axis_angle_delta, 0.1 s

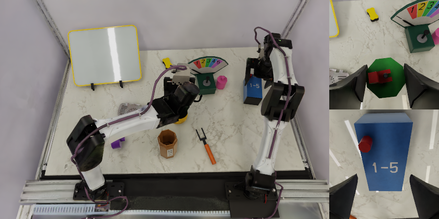R 469 -391 87, 18 0 -98, -19 -98 -3, 86. L 360 -22 219, 94 -4 -34, -4 -100 0, 59. Camera -165 11 963, 50 3 -87, 0 -100 -3

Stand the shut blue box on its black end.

right position: 0.8 -0.2 0.2; rotation: -0.85 -0.48 0.21 2.3; gripper: 8.6
left position: 0.0 0.0 0.0; gripper: 1.9
